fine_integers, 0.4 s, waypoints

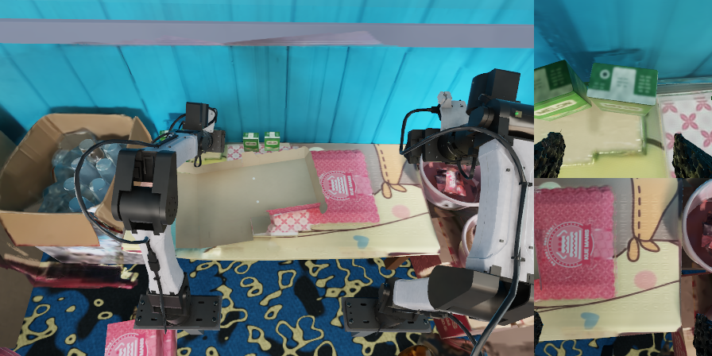R 277 -310 318, 47 -1 -88, -3 -100 0, 94. L 499 227 90, 66 -3 -75, -7 -100 -2, 69. Camera -147 49 854, 55 -1 -83, 1 -100 1
27735,-31010,31811,30381,-391,7672,9398,49854,22678,9049,29258,-1069,11145,6858

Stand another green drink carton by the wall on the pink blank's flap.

27731,-31002,31821,30383,-389,7678,9400,50181,22236,10100,28856,-1411,11598,6739
